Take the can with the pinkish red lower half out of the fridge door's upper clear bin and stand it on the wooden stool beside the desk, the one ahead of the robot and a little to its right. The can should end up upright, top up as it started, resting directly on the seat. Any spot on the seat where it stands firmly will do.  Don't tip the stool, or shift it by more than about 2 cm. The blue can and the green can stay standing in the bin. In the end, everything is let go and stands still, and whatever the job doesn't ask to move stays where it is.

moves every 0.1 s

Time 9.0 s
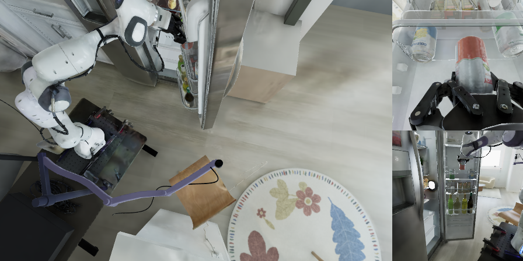C578 R490698411570570516479499598067e353665327

R472492471
R471494466
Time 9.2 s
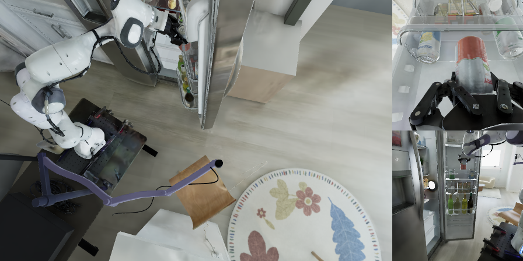C578 R486698408569571515479499598067e349662324

R468493460499500500490
R473492467
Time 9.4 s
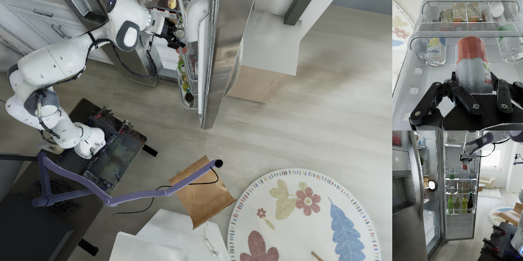C578 R483698403568572514480500598067e345660321

R476490464500500498490
R479490461500501498490
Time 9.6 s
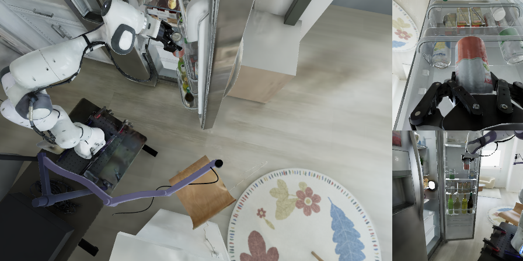C578 R480698399568572514481500598067e342658318

R480491456
R486491464500501498490
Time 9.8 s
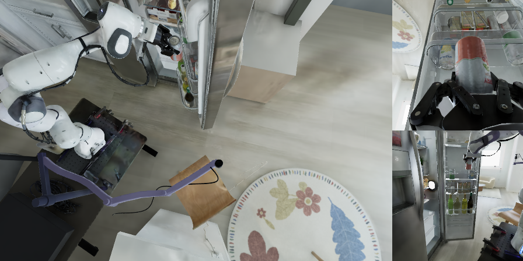C578 R477697392568572512482500598067e337657314

R487491461500502498490
R489490459500502498490
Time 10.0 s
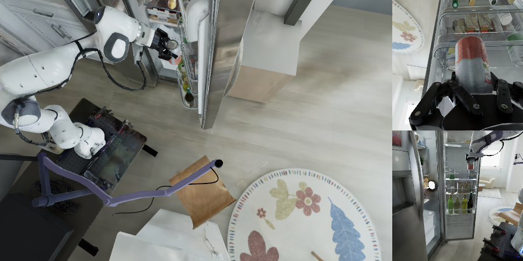C578 R475697387568572511484500599067e334656311

R490490454500503497490
R493490463500502497490
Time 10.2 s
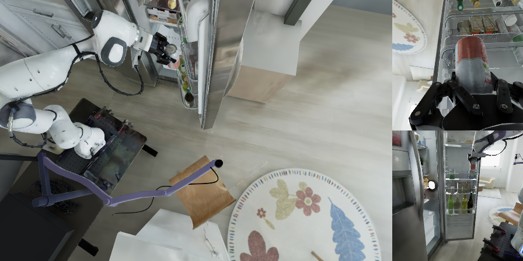C578 R473697380568572509486500599067e331655309

R493490462500502497490
R494490460500502497490
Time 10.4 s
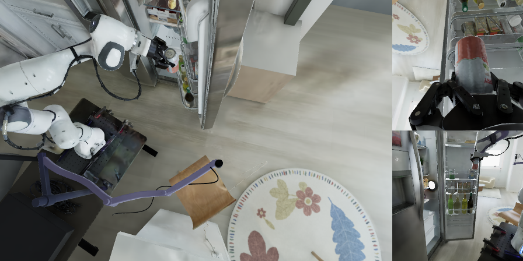C578 R472697375568572508488500599067e328655306

R495490455500502497490
R496490463500501497490
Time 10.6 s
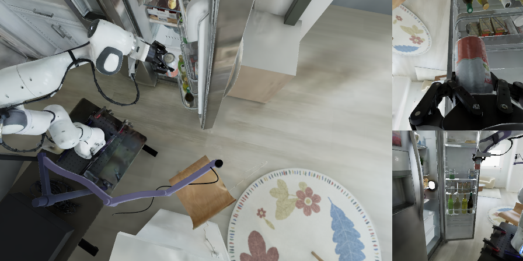C578 R472697369569572507490500599067e325655304

R496489462500501497490
R496489464500501497490
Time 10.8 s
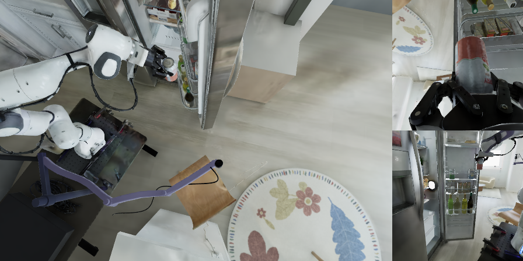C578 R471696363569572506491500600067e323655302

R496489464500501497490
R497489467500501497490
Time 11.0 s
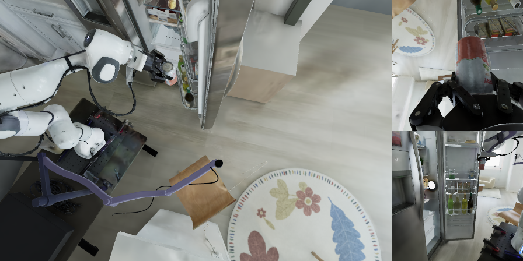C578 R470696358569572505493500600067e320655301

R498489477
R499490482
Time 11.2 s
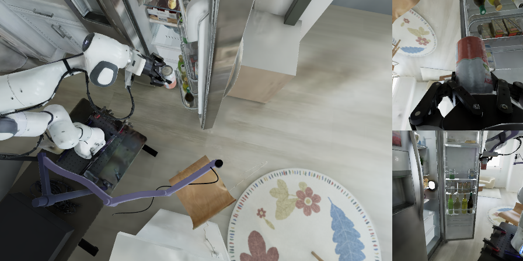C578 R470696354569572504494500600067e319655299

R500490485500500497490
R501490486
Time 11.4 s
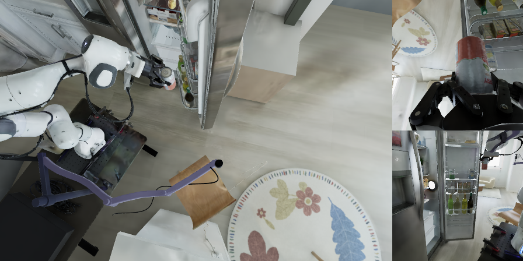C578 R469696352569572504494500600067e318655298

R501489486
R501489487
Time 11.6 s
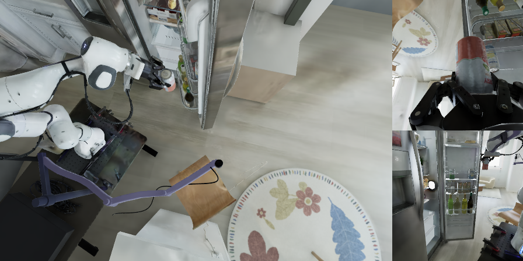C578 R469696350569572504495500600067e317655298

R502489488
R502489489
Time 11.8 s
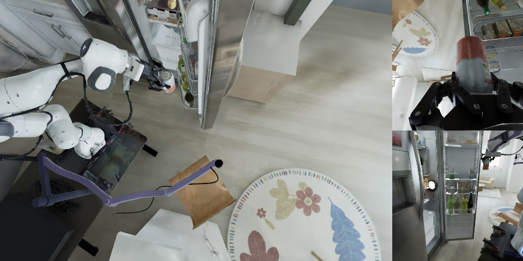C578 R469696348569572504495500600067e316655297

R502489489
R502489492
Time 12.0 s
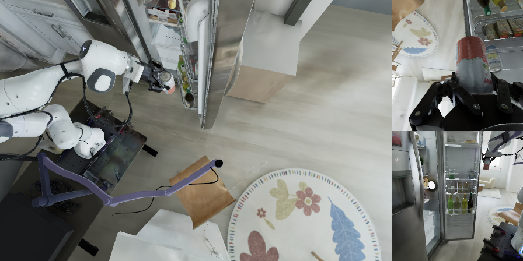C578 R468696347569572504495500600067e316655297

R503489495
R503489497
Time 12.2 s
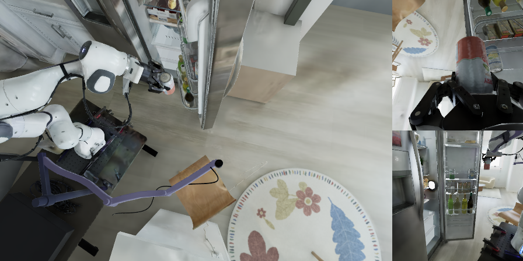C578 R468696346569572504495500600067e315655296

R503489498
R504489499
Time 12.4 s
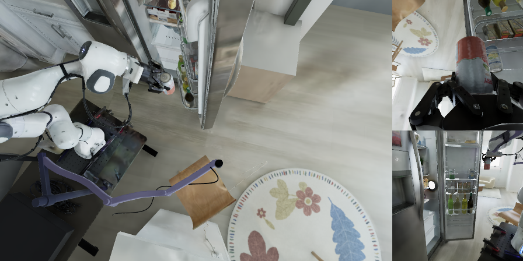C578 R468696346569572504495500600067e315655296

R504489499
R503491498
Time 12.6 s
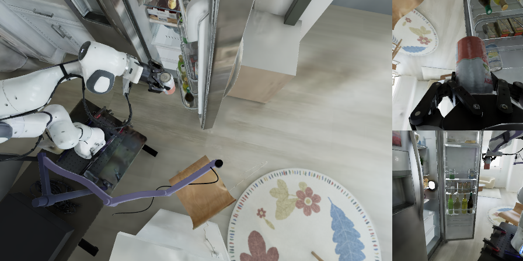C578 R469694346570571504494500600067e315655296

R502493499
R501496500
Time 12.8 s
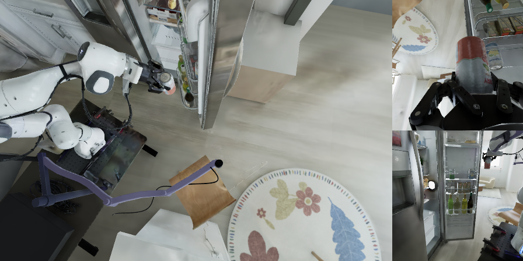C578 R469693345571570504494500600067e315655296

R501498502
R501499503
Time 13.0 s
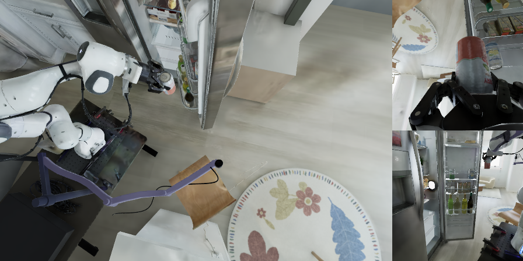C578 R469693345571570504494500600067e314655296

R501500502
hold
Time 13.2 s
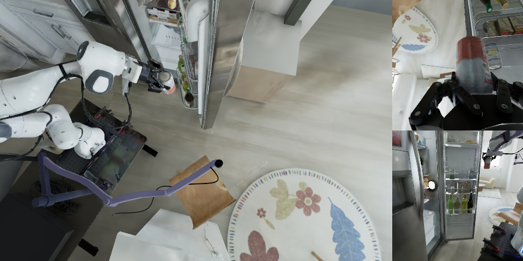C578 R469693346571570505493500600067e314655296

hold
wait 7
R504501500500501501490e504499503
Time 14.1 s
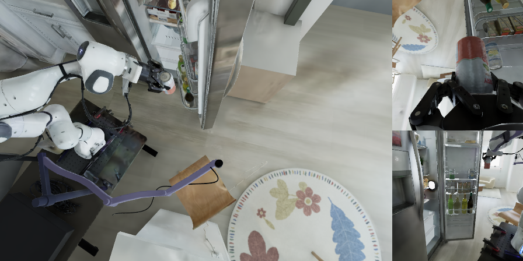C578 R469693346571570504493500600067e315655297

R512505497e510499506
R524511493499502501490e519498512
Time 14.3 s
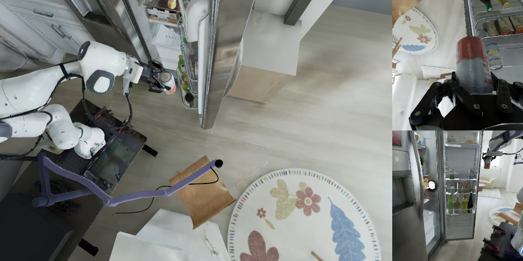C578 R470694345571571504494500600067e316655297

R538519487499503501490e531498518
R554528481498503500490e544499523
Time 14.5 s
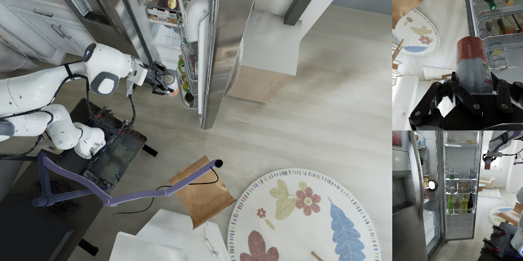C578 R473695344570571503496500600067e318655299

R569538474498503500490e558502526
R580549465497504500490e571507526
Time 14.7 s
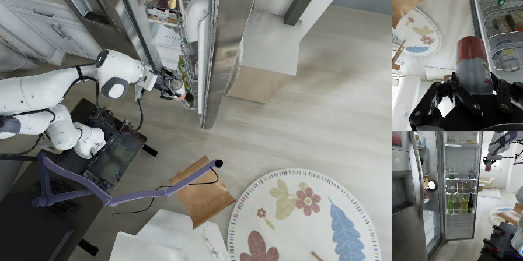C578 R483702338570571501498501600067e326655303

R589560454498504501490e582514523
R593571443498505500490e590523518
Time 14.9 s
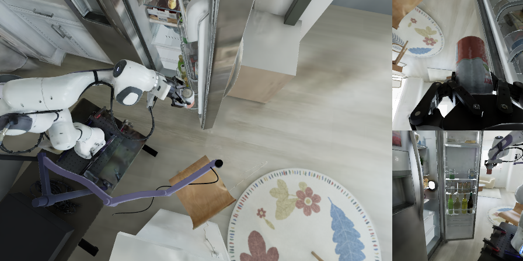C578 R495712331569572498501501600067e337656306

R595582429498506500490e596533510
R570559447498504499490e572527504
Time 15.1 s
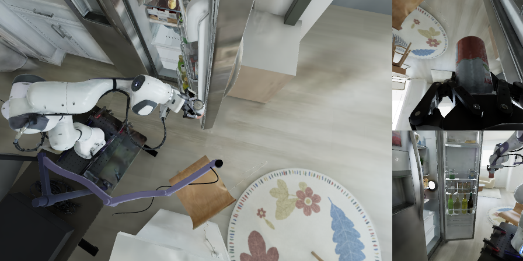C578 R507724320568573495505502600067e350660307

R567567439499505499490e573536496
R564576428500505499490e573544488
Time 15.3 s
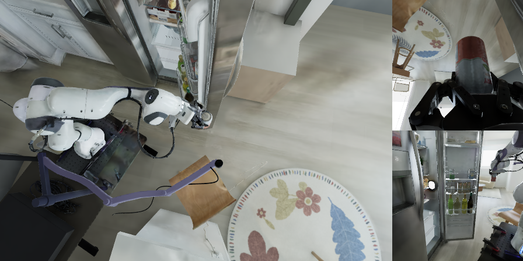C578 R516736310568573492508502600067e360665306

R562594407500507499490e578557478
R548573427500505498490e560547481
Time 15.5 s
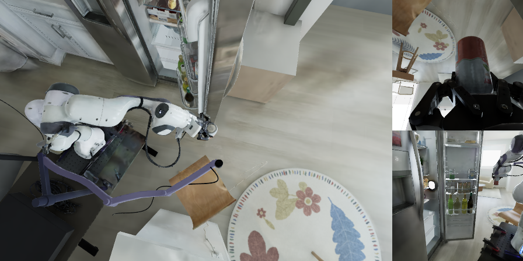C578 R523749295567574490513502599067e370672303

R542585416500506498490e560557473
R534593410500507497490e556565467
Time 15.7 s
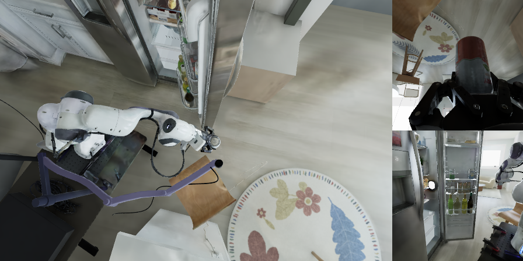C578 R527763281566574487517502598067e379680299

R524607394500509497490e553577458
R518580420500507497490e539561467
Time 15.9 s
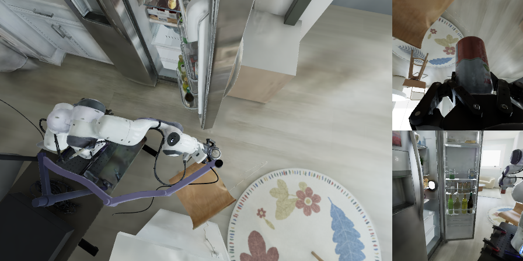C578 R529780265565574484523501597067e385689293

R509587415500507496490e533568462
R500588415500508496490e526571461
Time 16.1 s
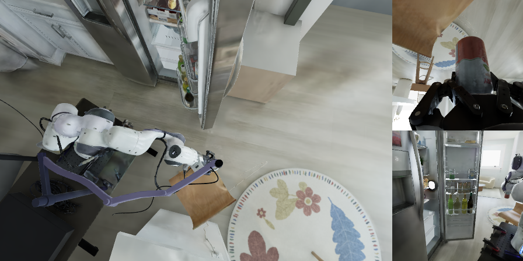C578 R528794251564574481528501596067e390699287

R488595408499509495490e520577458
R477600404498510496490e514582456
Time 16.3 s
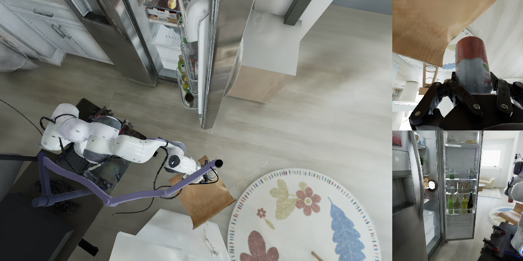C578 R524809236563574477534500594067e393709280

R470596410498510496490e507580458
R470583424498509496490e501573465
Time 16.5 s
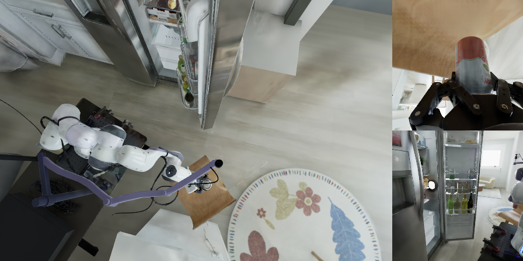C578 R516826220561574473541500591067e393720273

R475565443498507495490e498562474
R483545461498505495490e497548483
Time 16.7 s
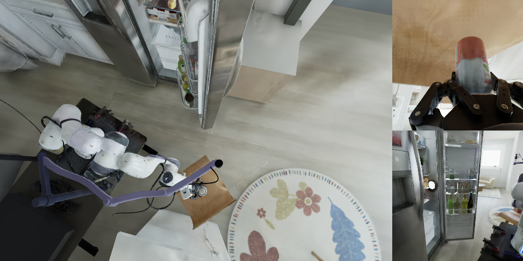C578 R509837210561573469545500589067e393729268

R494525479497502496490e499532493
R505508494498500497490e501517500
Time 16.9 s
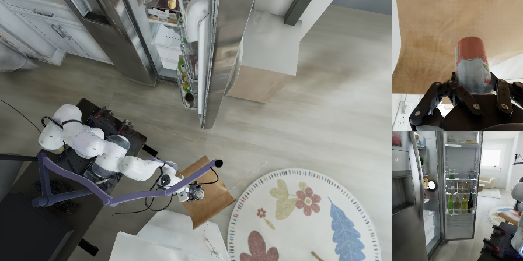C578 R506843205560573468548500588067e392734266

R512496503498498497490
R514490507498498498490
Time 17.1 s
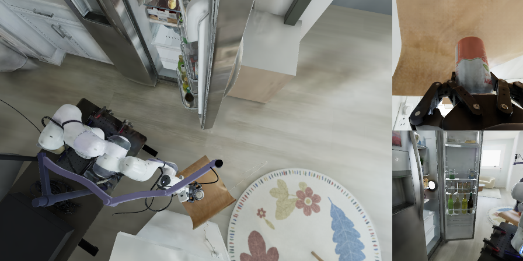C578 R506844205561572467548500588067e392735266

R512490507498498498490
R510492508
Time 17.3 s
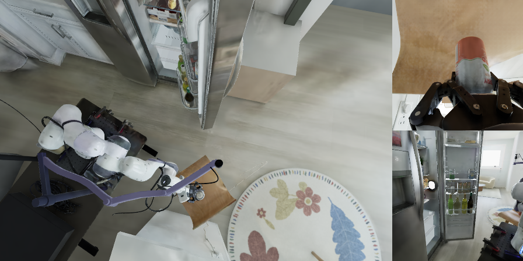C578 R507843205561572467548500588067e392735266

R508494509
R507495508
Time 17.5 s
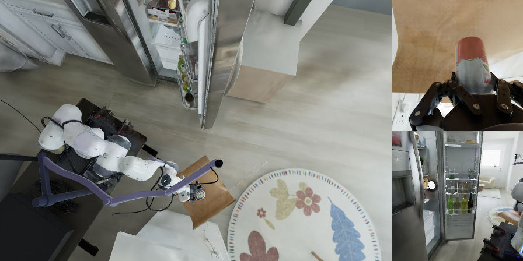C578 R508842206562571467547499588067e392735266

R504496505
R501498501
